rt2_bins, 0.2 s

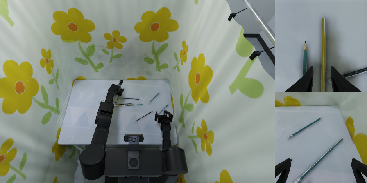R 439 -238 73, 93 -1 -37, -1 -100 -1, 99. L 660 153 36, 29 -11 -95, -39 -92 -1, 27. Camera -105 -10 1269, 54 -1 -84, 0 -100 1

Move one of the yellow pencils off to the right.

0 128 128 128 128 128 128 3 128 128 123 128 126 127 182
